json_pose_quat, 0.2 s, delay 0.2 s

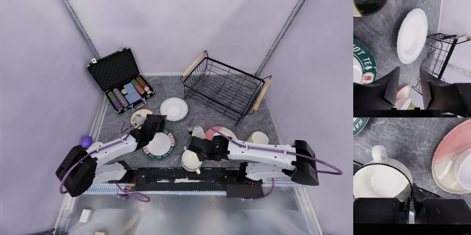R 99 -83 95, 37 18 -91, 44 -90 1, 5. L 296 112 110, 81 -12 -57, 55 -19 82, 39. Camera -110 15 851, 49 3 -87, 1 -100 -3
{"right": {"position": [0.099, -0.083, 0.095], "rotation": [0.045, -0.952, -0.220, -0.206], "gripper": 0.005}, "left": {"position": [0.296, 0.112, 0.110], "rotation": [0.334, 0.701, 0.543, 0.320], "gripper": 0.039}}

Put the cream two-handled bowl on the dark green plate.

{"right": {"position": [0.133, -0.023, 0.123], "rotation": [0.039, -0.961, -0.174, -0.211], "gripper": 0.000}, "left": {"position": [0.278, 0.178, 0.090], "rotation": [0.317, 0.726, 0.527, 0.308], "gripper": 0.038}}
